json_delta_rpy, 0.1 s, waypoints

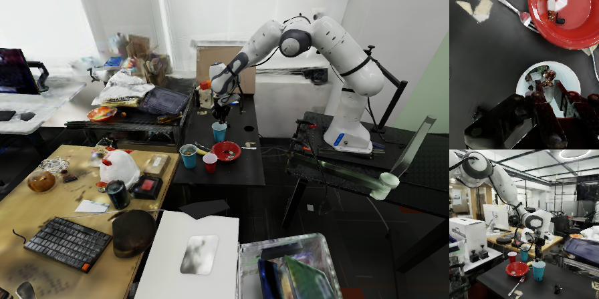R 649 -31 155, -13 8 -99, 52 85 0, 16. Camera 201 1063 926, 28 -71 -64, -93 -37 0

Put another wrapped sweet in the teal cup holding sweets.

{"arm": {"position": {"x": 17.6, "y": -3.8, "z": -30.0}, "rotation": {"roll": 0.2, "pitch": 0.3, "yaw": 1.9}, "grip": 0.00}}
